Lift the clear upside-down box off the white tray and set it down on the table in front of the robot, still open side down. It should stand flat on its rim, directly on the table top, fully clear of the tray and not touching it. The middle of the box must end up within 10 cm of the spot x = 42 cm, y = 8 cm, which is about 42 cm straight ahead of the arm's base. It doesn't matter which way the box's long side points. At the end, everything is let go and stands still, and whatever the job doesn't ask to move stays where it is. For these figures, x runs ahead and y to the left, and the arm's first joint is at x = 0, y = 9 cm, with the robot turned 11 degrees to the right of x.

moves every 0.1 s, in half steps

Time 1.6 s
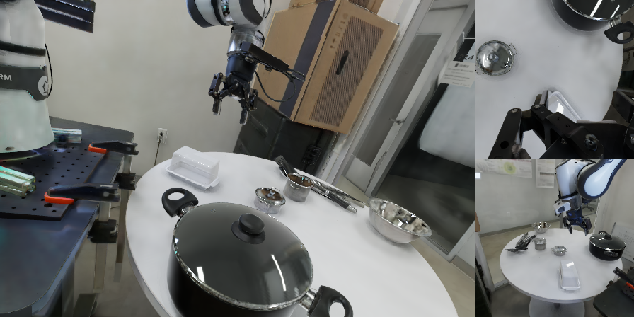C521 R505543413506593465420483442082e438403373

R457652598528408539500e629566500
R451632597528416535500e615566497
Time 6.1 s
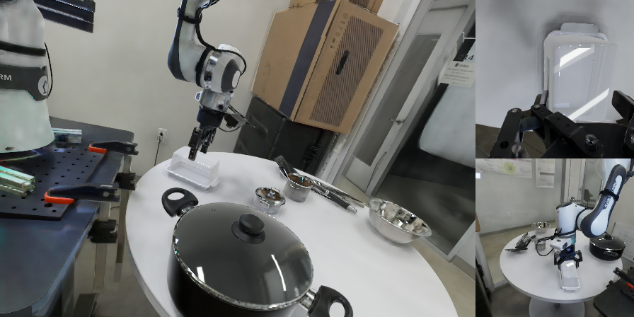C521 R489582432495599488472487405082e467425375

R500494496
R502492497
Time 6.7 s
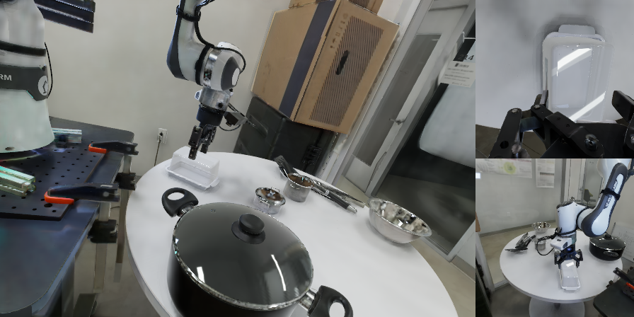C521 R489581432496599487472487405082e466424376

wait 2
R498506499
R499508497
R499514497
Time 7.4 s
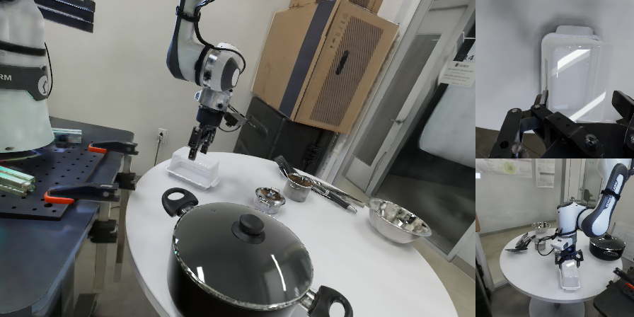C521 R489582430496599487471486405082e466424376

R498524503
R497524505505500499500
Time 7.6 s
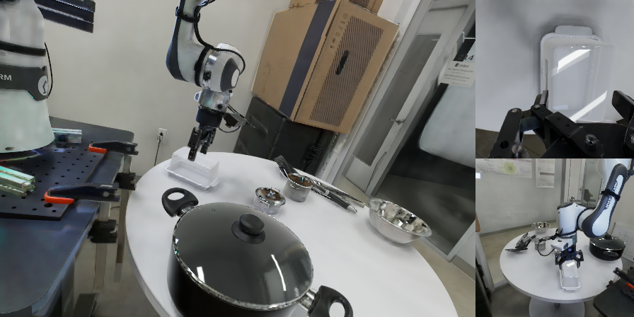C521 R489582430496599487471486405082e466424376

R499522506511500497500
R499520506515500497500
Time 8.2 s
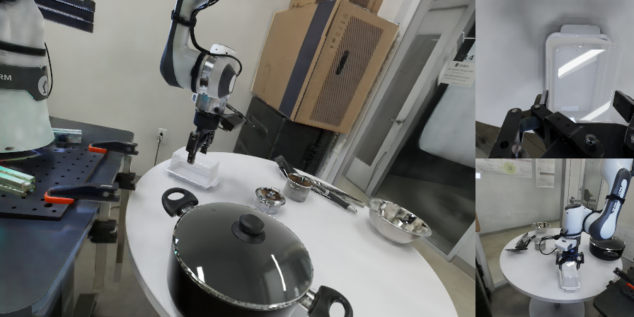C521 R489584431499600498470498405082e467425376

R499506502507498500500
R499504502
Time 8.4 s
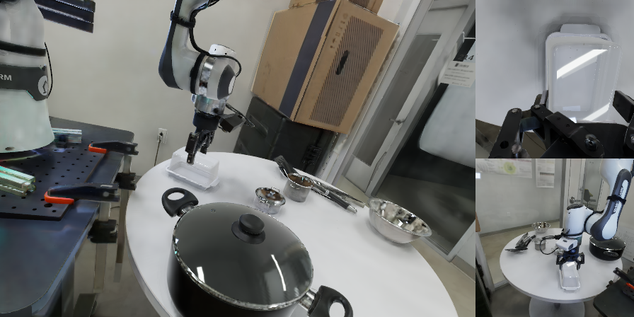C521 R489584431500600499470499405082e467425376

R501504503
R501504503
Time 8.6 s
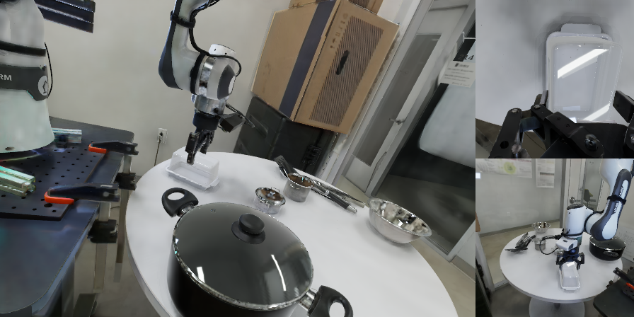C521 R489584431500600499471499404082e467425376

R501504503
R502504501
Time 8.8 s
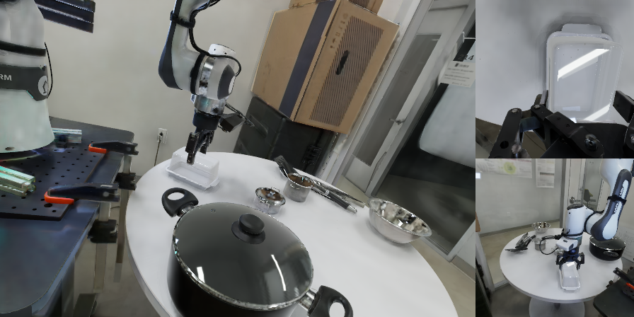C521 R489584431500600499471499404082e467425375

R500504500
R499504502
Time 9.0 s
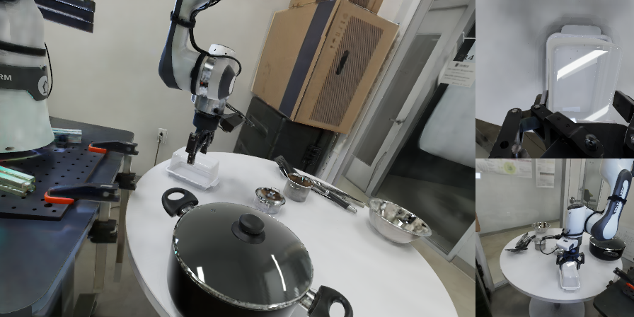C521 R489584431500600500471500404082e467425375

R498504503
R497504505
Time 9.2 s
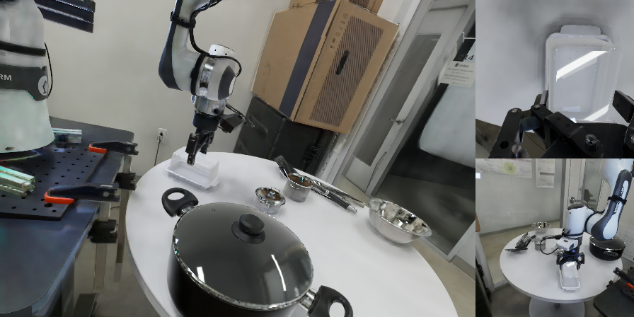C521 R489584431500600500471500404082e467425375

R499502506
R500502504
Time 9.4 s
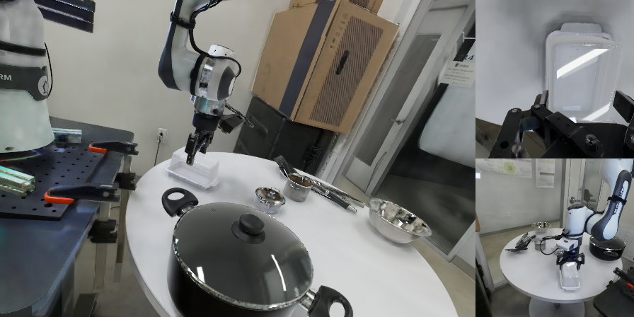C521 R489584431499600500471500404082e468425375

R502500504
R503500502
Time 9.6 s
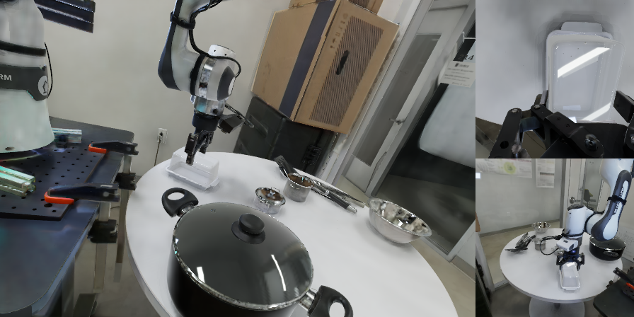C521 R489584432499600500471500404082e468425375

R504500500500502500460
R504502500500502500460
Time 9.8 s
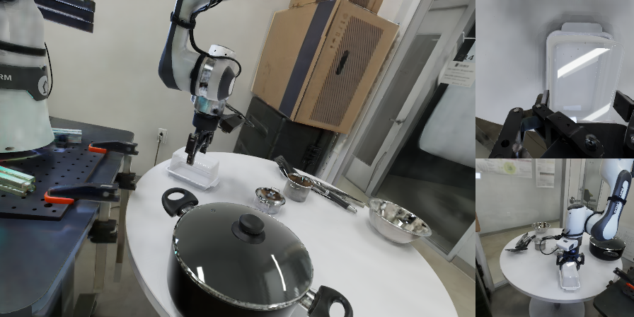C521 R489584432499600500471500404079e468425375

R503502499500500500460
R502502501500500500460
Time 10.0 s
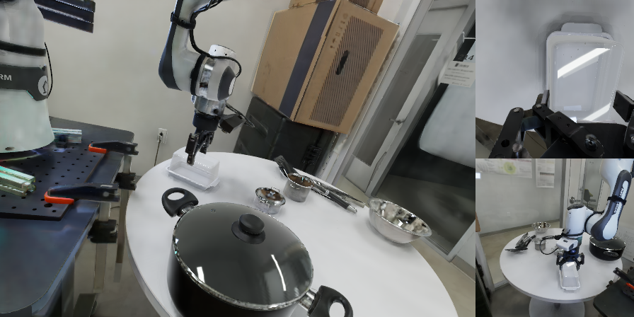C521 R489584432500600500471500404079e468425375

R500500500500500500460
hold
R499494497
R498490496
R494470494
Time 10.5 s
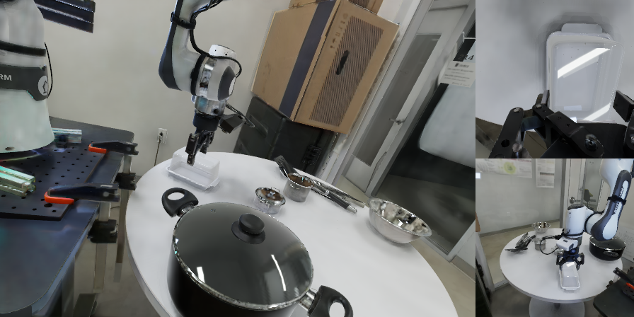C521 R489584432499600501470501405079e468425374

R492452493
R493434480
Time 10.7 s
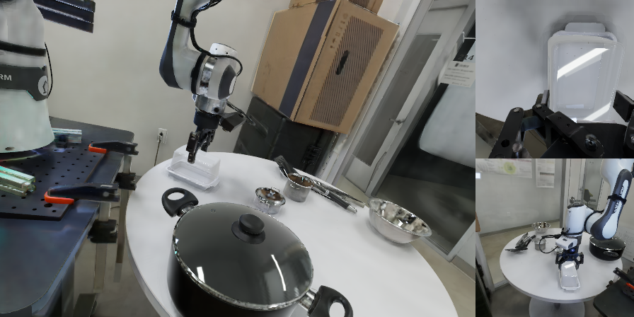C521 R489582433499600503470502405079e467425373

R496422463
R494434458492498498490
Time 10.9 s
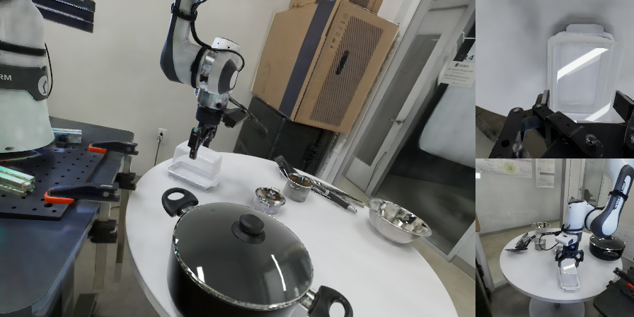C521 R490579433499600504469503405079e466423371

R492452458492496498490
R487470467492496498490
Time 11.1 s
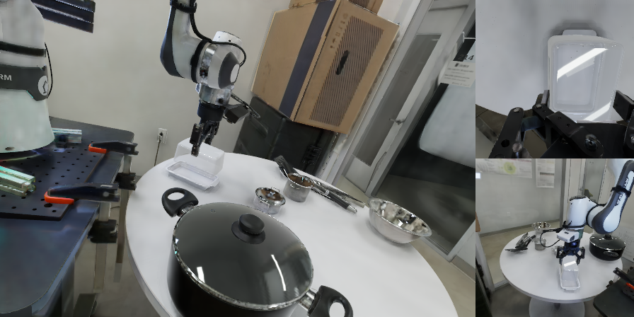C521 R491576432500600503469503405079e464420369

R483480474493496500490
R485484478493496500490
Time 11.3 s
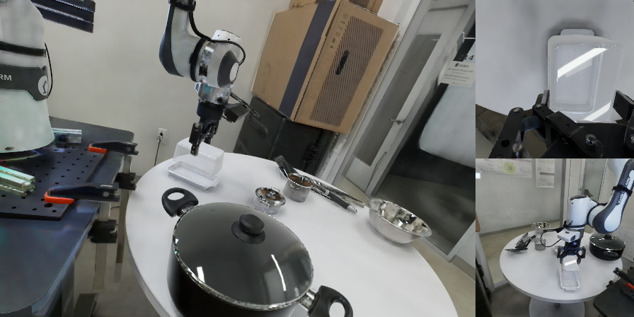C521 R490575431500600503470503405079e463419369

R487484479493498500490
R491484483494498499490
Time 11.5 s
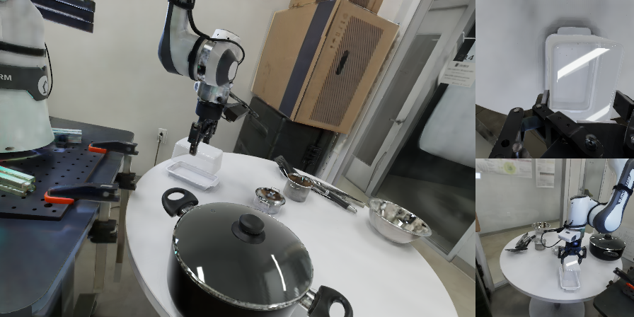C521 R489575430499600501470501405079e462418369

R495486488
R498492492
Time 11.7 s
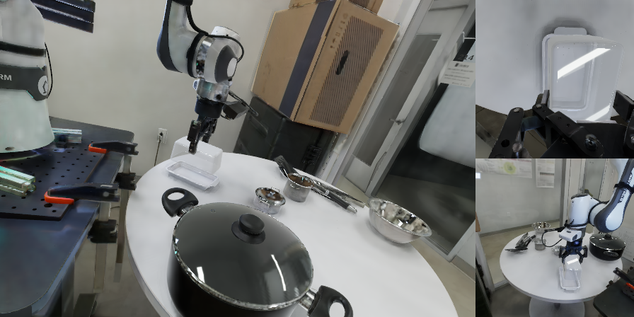C521 R489573428500600500470500404079e461417369

R499496497
hold
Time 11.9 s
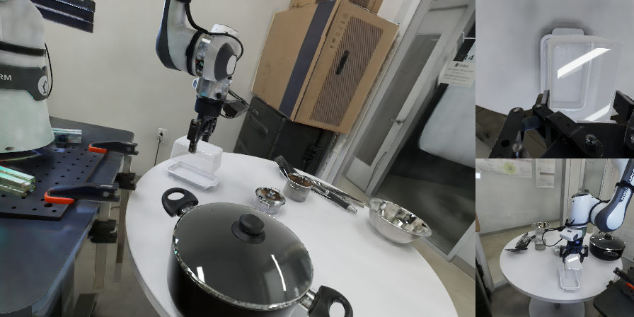C521 R489573428500600500471500404079e460416369

R500504504
R501506505
